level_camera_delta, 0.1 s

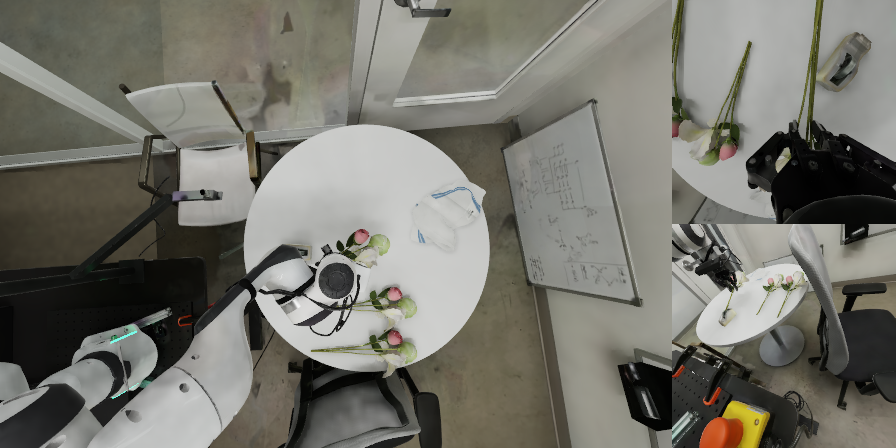R -4 845 -67, -1 100 2, -46 -2 89, 32. Camera 961, 0 100 7, 100 0 0

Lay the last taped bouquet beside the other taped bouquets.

R544505497498521499469
